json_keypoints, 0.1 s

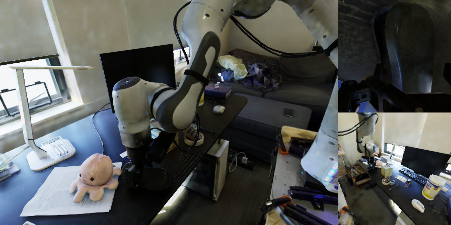R 503 293 47, 0 -3 -100, -22 97 -3, 87. Camera 172 612 519, 50 -74 -44, -84 -54 -5
{"arm": {"points": [502.5, 296.5, 167.4, 514.5, 240.5, 49.1, 490.5, 345.1, 45.8]}}

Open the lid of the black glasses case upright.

{"arm": {"points": [502.8, 294.9, 170.4, 515.1, 238.1, 52.4, 490.5, 343.2, 48.6]}}
